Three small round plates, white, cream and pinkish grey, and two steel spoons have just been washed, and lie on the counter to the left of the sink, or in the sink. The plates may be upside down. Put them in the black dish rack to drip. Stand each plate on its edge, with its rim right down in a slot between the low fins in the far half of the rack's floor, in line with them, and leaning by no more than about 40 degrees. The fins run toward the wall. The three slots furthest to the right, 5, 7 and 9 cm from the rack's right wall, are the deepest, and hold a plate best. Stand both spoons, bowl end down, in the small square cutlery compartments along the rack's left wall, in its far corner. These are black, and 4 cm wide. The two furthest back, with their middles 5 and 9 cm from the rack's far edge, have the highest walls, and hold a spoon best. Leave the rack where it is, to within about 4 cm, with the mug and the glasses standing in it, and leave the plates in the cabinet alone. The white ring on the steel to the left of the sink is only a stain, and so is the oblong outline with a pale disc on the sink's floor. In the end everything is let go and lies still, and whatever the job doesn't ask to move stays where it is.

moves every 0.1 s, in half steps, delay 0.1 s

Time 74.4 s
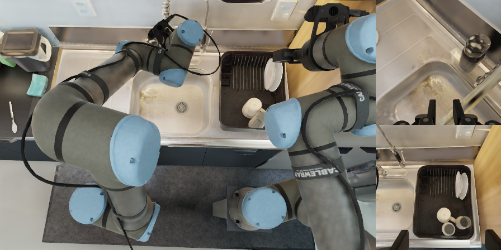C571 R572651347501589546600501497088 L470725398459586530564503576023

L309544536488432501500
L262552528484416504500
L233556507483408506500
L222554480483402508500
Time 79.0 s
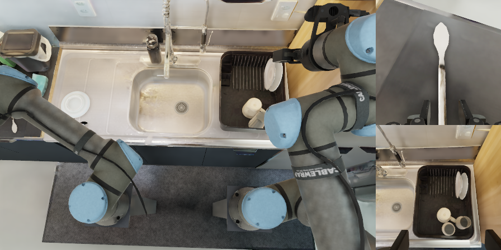C571 R572651347501589546600501497088 L276793371517589458407500463037

L505512495496502498500
L505510493
L507512493496500496500
L505510495
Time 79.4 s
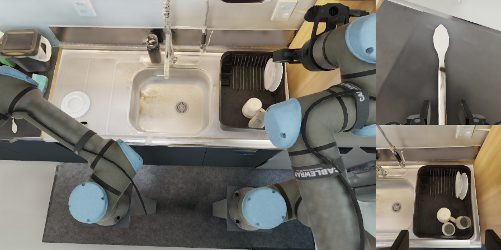C571 R572651347501589546600501497088 L277794370517588456407500464037

L504510496496500498500
L504508496
L505510495496500498500
L505508495
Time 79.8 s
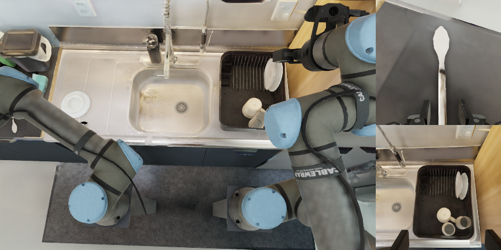C571 R572651347501589546600501497088 L277795370518587454407500464037

L505510495496500498500
L505508495
L504508496496500498500
L506508497
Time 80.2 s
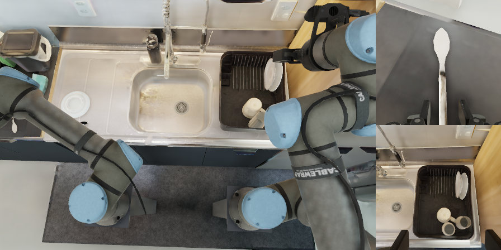C571 R572651347501589546600501497088 L277796369518586453407500463037

L504508498496500498500
L506510497
L504510496498502498500
L504508498
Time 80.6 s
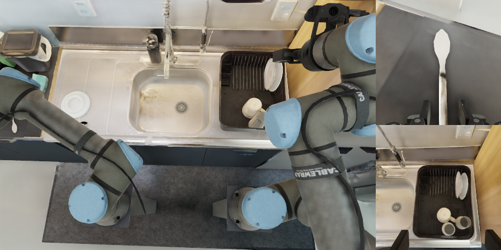C571 R572651347501589546600501497088 L277796368519585451407500463037

L504506498
L504504500
L504506500
L502504500
L502504500
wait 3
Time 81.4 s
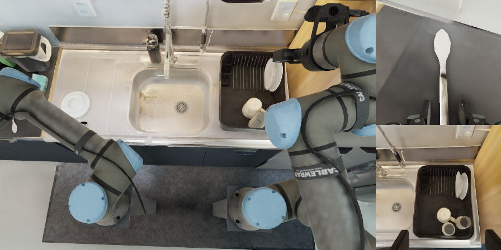C571 R572651347501589546600501497088 L278797368519585451407500464037

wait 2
L500500500498500500463
L500500500500500500463
L500500500500500500463
L500500500500500500478
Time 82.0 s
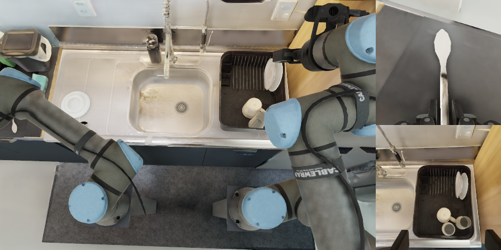C571 R572651347501589546600501497088 L278798368519585450407500464015

L498496500500498500490
L498496500500500500490
L500502500500500498490
L500500498
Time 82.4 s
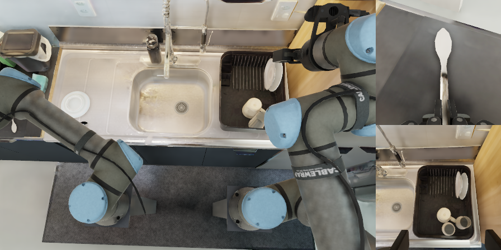C571 R572651347501589546600501497088 L278797368519585451407500464009

hold
hold
hold
L498490500
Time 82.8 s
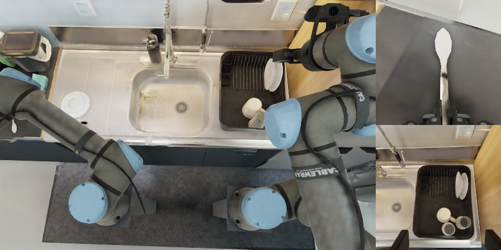C571 R572651347501589546600501497088 L278798368520584450407500464009

L498482500
L498472500
L500468500
L502466500
L502466500
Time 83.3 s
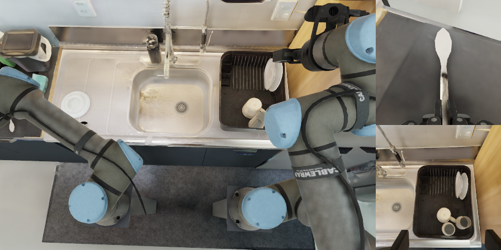C571 R572651347501589546600501497088 L278793368520585450407500464009

L500466500
L500466500
L500476500
L500488500
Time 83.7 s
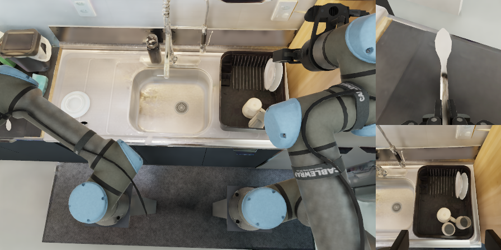C571 R572651347501589546600501497088 L278787368520585450407500464009

hold
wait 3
L507494507500500502490
L527480527497502508490
L557458554494502517490
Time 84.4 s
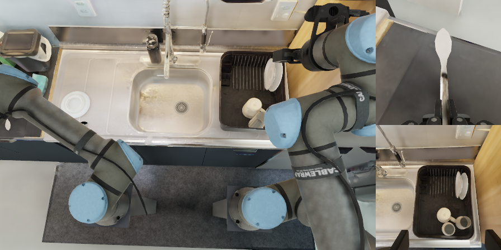C571 R572651347501589546600501497088 L279786368519585450407500464009

L590436580491504525490
L622418594492506533490
L655404603493508541490
L683392599497508547490
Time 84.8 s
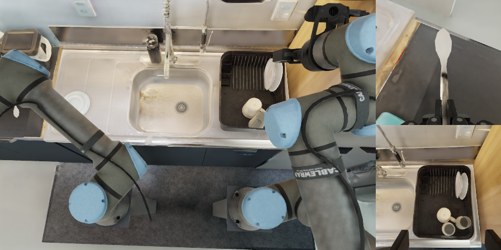C571 R572651347501589546600501497088 L296774383503584446407482467009

L705384587502508552490
L725382568508510555490
L737382545515510557490
L740386518520510554490
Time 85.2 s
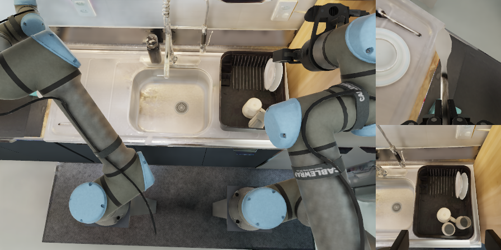C571 R572651347501589546600501497088 L335753397472581448417453471009

L733392491526508551490
L718402466532508547490
L697414449535510542490
L670428438534510534490
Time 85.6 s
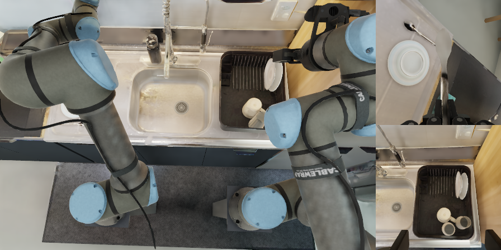C571 R572651347501589546600501497088 L377733395444575464434434465009

L641442433532508529490
L609456437529506521490
L579468451522506516490
L547482468513504509490
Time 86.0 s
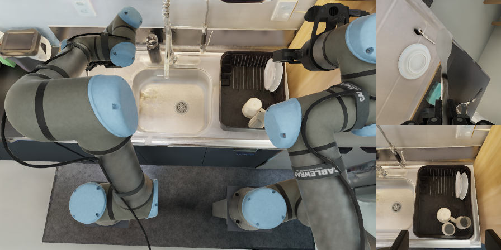C571 R572651347501589546600501497088 L402723383430569481444431454009

L521492488507502505490
L506500497
hold
hold
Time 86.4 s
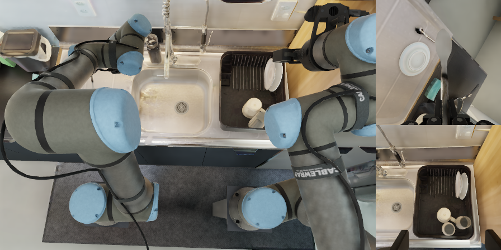C571 R572651347501589546600501497088 L406721381428568485446431452009

hold
L519496510504504500490
L568480532516514502490
L638458558536526502490
L704432571552536500490
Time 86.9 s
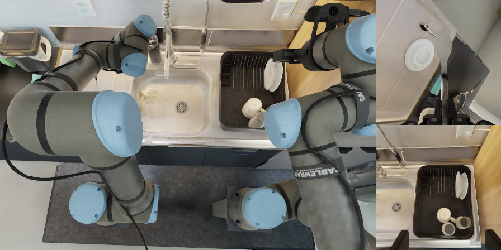C571 R572651347501589546600501497088 L413719384427568494443434450009

L746416558562542493490
L765406531561544487490
L752406505558542483490
L710420484546534483490
